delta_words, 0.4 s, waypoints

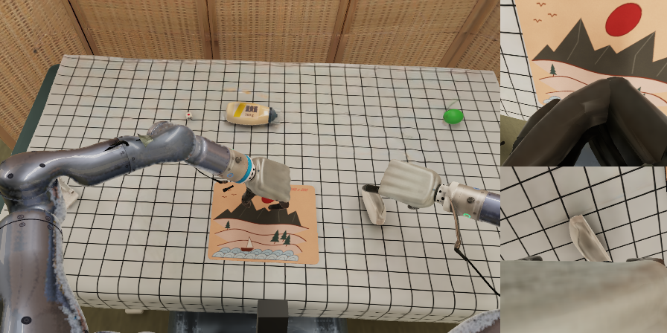R 318 769 373, -3 100 4, -93 -4 37, 91, tips -20 78 134, -30 154 141, -36 80 97, -44 81 71, -62 81 66. L 25 781 355, -25 95 -16, 97 25 -3, 44, tips 1 92 125, 19 128 146, 22 76 85, 36 79 70, 53 80 66. Camera 871, 0 86 51, 100 0 0

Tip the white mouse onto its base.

R left 8 down 6 away 4 tipaway 3 ccw 7 tipright 4 close 2 L left 52 up 5 away 2 tipaway 0 open 12t500499501i500502500
